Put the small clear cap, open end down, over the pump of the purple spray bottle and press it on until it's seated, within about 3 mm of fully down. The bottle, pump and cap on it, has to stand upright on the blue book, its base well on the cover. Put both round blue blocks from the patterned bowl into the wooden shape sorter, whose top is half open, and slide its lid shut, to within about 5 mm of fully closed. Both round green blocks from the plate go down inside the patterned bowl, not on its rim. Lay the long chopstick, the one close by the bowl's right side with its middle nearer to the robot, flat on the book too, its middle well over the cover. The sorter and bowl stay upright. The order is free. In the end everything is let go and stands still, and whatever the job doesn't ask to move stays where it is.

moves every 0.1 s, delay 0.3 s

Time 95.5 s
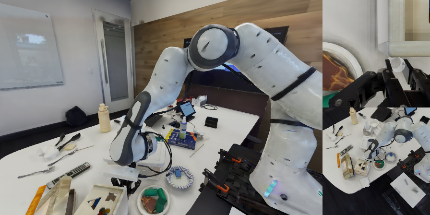C519 R462642355493596472401497515023e535488359

R553445543504475499490
R552453541504476498490
R549459537504477498490
R544466531504480498490
R542469529504481498490
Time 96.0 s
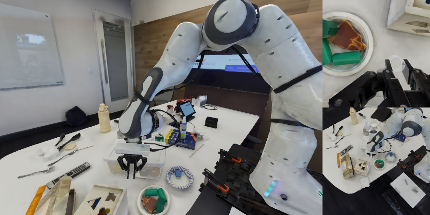C519 R471623370495596474401493491023e545473362

R541470529503481499490
R540472529503482498490
R541472531503482499490
R541472533504481499490
R540473530503482498490
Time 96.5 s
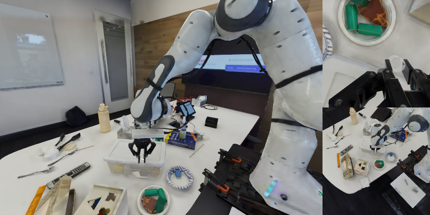C519 R480615383498597478405491469023e554465365

R541473531503482498490
R541473532503482498490
R539475531503483499490
R540476532504482499490
R541476532504481499490
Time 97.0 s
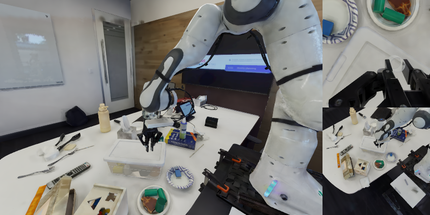C519 R489608396500598481415490449023e561460367

R540478530503482498490
R541478531503482498490
R541478532503482498490
R539479530503483498490
R540479531503483499490
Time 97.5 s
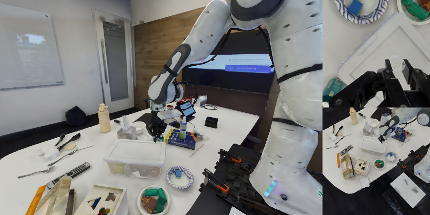C519 R498602410500599486428490432023e568457369

R540479532503482499490
R539481530503483499490
R539481531503482498490
R539481531504482498490
R537482529503483498490
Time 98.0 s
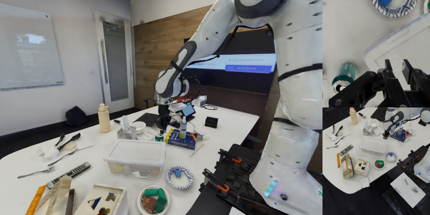C519 R507597424500599490444491418023e573454371

R538482530503482499490
R538482532503482499490
R536483531503483499490
R536483533503482499490
R535483534503482499490
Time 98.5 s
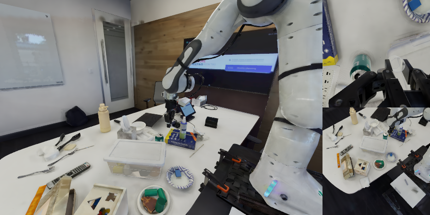C519 R517593437499600494463494408023e578453372

R533484533503483498490
R534485534503482498490
R534485535503482498490
R532486533503483499490
R533487534502483499490
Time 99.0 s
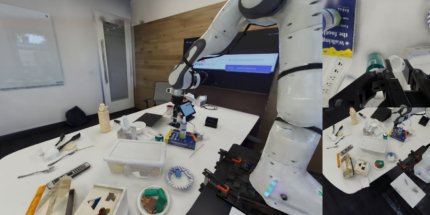C519 R527590451497600498483497402023e582453375

R533489536502482499490
R531490534502483499490
R530493535501485499490
R528495533500488499490
R524497530500490499490
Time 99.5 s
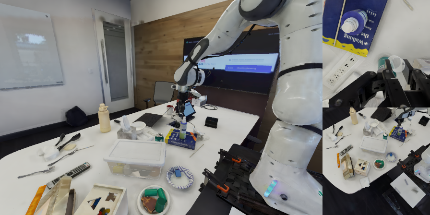C519 R537586464494600502504503400023e586453378

R518498524499493499490
R514503518498496499490
R511506514498498499490
R509507511
R509507510
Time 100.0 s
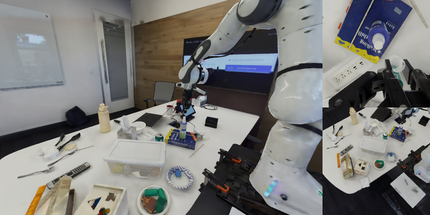C519 R545585476494600504516505402023e588455382

R508506509
R508504508
R507504508
R507503507
R507503506
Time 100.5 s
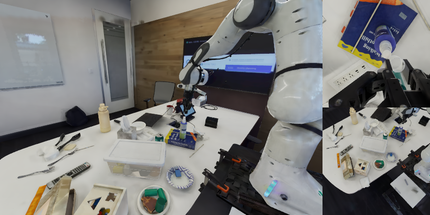C519 R548588479494600504518505402023e588457385

R506501504
R505500503
R504499501
R503498501
R503498500
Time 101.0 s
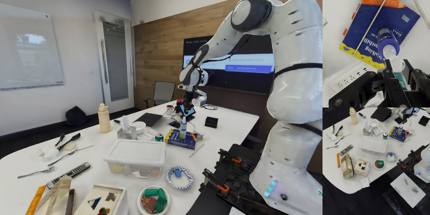C519 R549589481494600504518505402023e587458387

R503498500
R503498499
R503499499
hold
hold
hold
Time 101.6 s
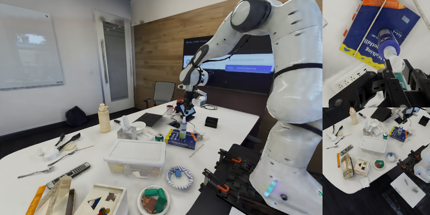C519 R550589482494600503517504402023e587458387

hold
hold
hold
hold
hold
